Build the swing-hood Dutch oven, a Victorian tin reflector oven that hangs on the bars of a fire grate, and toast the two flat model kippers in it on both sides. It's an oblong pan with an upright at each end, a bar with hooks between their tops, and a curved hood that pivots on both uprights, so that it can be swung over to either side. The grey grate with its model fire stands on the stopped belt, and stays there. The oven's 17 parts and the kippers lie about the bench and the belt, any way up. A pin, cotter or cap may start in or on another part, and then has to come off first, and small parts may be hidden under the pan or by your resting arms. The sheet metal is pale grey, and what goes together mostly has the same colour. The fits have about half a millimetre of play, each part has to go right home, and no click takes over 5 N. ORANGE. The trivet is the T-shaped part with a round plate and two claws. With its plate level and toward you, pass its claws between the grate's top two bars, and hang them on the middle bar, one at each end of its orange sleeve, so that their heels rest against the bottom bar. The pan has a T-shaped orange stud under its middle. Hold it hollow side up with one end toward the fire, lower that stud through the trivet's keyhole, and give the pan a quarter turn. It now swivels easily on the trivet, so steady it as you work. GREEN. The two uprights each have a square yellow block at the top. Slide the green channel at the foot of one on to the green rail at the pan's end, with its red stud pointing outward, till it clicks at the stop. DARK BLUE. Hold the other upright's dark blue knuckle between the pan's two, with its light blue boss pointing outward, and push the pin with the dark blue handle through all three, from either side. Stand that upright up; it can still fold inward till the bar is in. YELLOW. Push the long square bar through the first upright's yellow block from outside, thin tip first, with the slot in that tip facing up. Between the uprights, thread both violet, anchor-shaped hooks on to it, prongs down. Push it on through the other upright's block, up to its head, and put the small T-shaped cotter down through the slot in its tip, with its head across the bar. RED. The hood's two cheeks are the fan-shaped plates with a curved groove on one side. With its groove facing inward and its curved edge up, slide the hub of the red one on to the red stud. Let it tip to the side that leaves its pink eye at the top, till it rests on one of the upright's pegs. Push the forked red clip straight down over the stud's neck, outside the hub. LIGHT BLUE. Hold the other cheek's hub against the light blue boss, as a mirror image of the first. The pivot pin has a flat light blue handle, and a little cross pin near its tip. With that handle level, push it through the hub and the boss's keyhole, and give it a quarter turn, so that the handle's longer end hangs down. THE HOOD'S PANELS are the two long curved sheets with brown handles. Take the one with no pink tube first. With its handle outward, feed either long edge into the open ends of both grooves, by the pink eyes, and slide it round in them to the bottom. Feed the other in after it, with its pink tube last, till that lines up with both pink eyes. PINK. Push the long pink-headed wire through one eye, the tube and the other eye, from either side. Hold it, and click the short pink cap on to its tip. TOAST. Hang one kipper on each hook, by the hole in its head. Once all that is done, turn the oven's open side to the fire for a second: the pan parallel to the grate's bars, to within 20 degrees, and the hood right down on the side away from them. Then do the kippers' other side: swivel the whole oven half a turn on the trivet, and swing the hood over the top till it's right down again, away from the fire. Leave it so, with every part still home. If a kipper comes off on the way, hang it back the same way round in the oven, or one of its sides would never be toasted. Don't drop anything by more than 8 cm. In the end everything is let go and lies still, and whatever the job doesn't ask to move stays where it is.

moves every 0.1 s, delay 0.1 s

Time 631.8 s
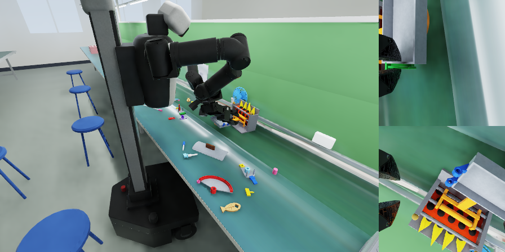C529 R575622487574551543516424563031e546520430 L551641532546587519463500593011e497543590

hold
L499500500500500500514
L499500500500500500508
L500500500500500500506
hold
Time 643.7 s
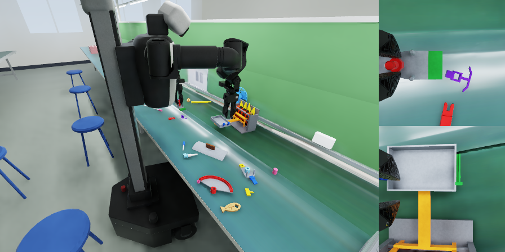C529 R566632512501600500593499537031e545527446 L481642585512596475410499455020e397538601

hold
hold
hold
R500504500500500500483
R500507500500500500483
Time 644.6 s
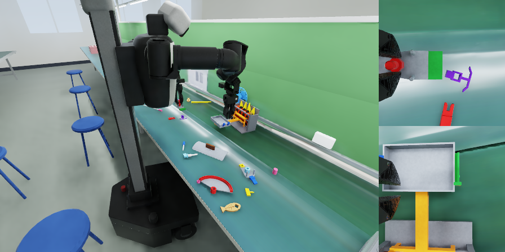C529 R566635512500600500593500537015e544529447 L481642585512596475410499455020e397538601

R500506499e499511498
R498505500
R499504500
R500504499
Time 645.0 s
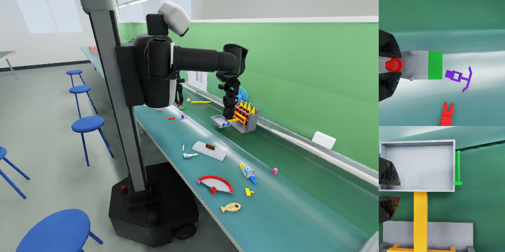C529 R566637512500600500593500537015e544532447 L481642585512596475410499455020e397538601

R500503500
R501504500
R501504500
R500505499
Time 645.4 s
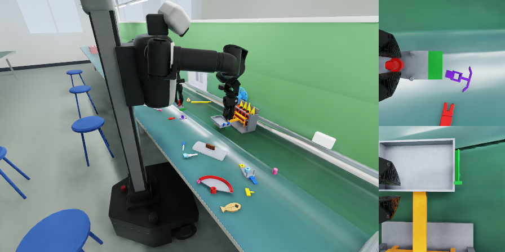C529 R566638512500600500593500537015e544533447 L481642585512596475410499455020e397538601

R500505500e499510498
R501505499e499511497
R498504499
R500503499
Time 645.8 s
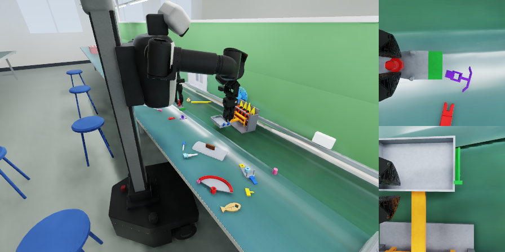C529 R566640512500600500593500537015e543536447 L481642585512596475410499455020e397538601

R501503500
R501502500500500500485
R500501500500500500485
R500500499500500500491
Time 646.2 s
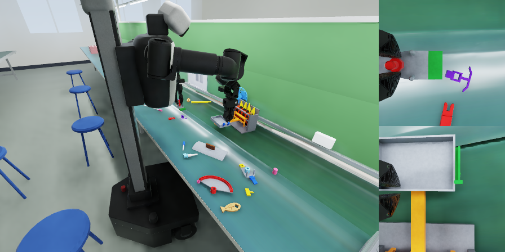C529 R566641512500600500593500537006e543536447 L481642585512596475410499455020e397538601

hold
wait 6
L502501503502501499490e500499500
L507502509505503495490e499498500
L514503516510506491490e498495500
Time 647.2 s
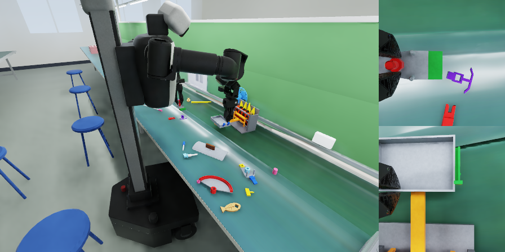C529 R566641512500600500593500537003e543536447 L482642586513596477410502457020e397538601

L519502521514508487490e498493500
L525498520516512483490e497491500
L528494514517515481490e497489500
L530489505517518479490e498489501
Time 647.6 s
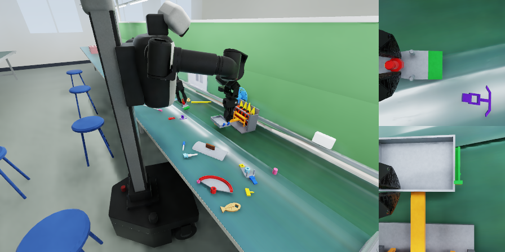C529 R566641512500600500593500537003e543536447 L492641595533594495409531474020e396535601

L529484491515522478490e498488501
L524482477512524479490e498487501
L518480466509525480490e499488501
L510480456506526482490e500488501
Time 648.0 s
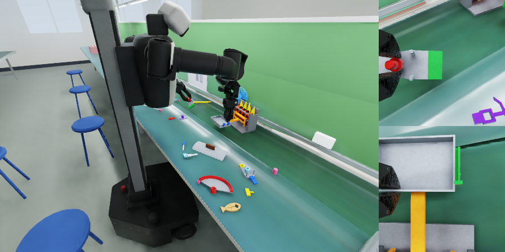C529 R566641512500600500593500537003e543536447 L504634590562578498423562512020e395531601

L502483451503525484490e500489501
L495485451501522487490e501491501
L490489456500518490490e501492501
L489492465499514493490e501494501
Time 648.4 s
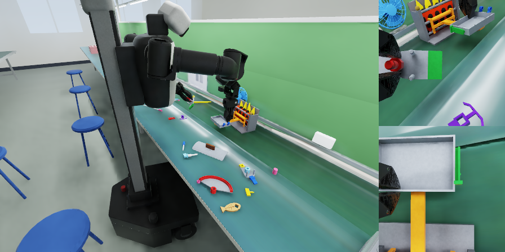C529 R566641512500600501593500537003e543536447 L506626571575562478448576538020e395526601

L492496478499509497490e501496501
L496499491499504499490e501499500
L500499498
hold
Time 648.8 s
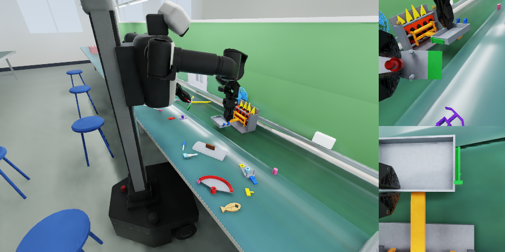C529 R566641512500600501593500537003e543536447 L503624563575558468456579542020e395525601

hold
hold
L502501502502501499490e502500502
L505505509506503498490e508501506
L510509516511506496490e516502512
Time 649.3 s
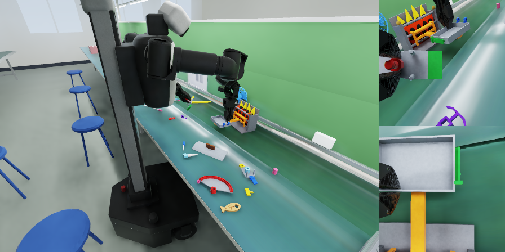C529 R566641512500600501593500537003e543536447 L503624564575558469458579545020e397525602

L516512522516511493490e525503517
L523512522519515490490e533504520
L530510519521519487490e540507521
L536506509522523484490e546509521
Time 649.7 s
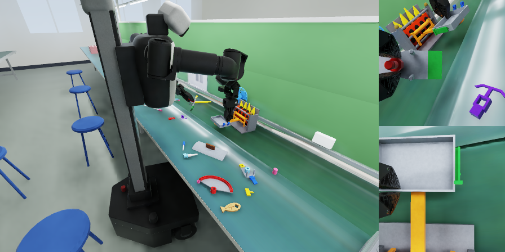C529 R566641512500600501593500537003e543536447 L511628573577556469478569569020e407527609

L540501497521526482490e551512518
L540498480519529480490e554515515
L537496465516532478490e555519510
L529495450513534478490e555521505
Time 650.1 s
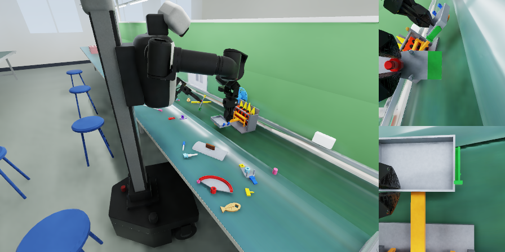C529 R566641512500600501593500537003e543536447 L527627568576544453527545585020e427532615

L519496443511534478490e553521500
L508497439509534480490e549521496
L498500441506531482490e543521492
L493499447504527484490e537520490
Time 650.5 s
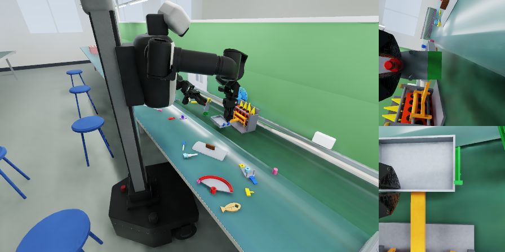C529 R566641512500600500593500537003e543536447 L533625545557531424575517564020e448540615

L488502455502523488490e530516490
L490501467501517491490e522513492
L494502481501510495490e513507495
L498501493500504498490e505503498
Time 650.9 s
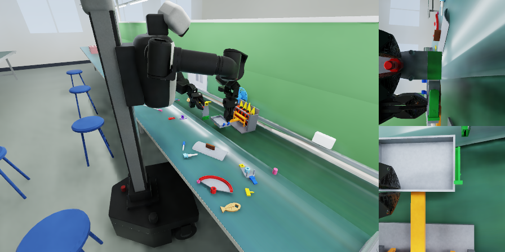C529 R566641512500600500593500537003e543536447 L529625528537526411592501539020e459546612

hold
hold
hold
hold
